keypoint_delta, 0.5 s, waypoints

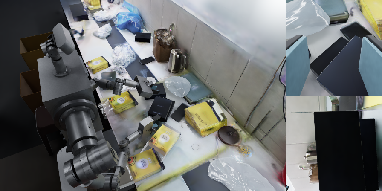R 84 1017 702, 73 17 66, -13 99 -11, 81. L 82 907 886, 82 53 24, 28 0 -96, 40. Camera 1106, 0 74 68, 100 1 0

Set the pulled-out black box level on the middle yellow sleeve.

R539507534499496501498504500 L500500500499500504501500496
